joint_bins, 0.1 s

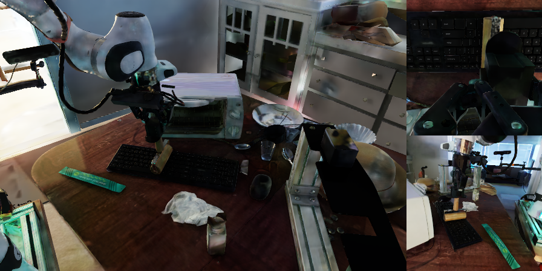R joints 11 1 14 -139 0 148 -18, 469 219 178, 10 5 -99, -67 74 -3, 46. Camera 200 -473 655, 45 69 -57, 84 -54 0

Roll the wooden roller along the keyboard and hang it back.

127 129 127 130 128 126 127 16
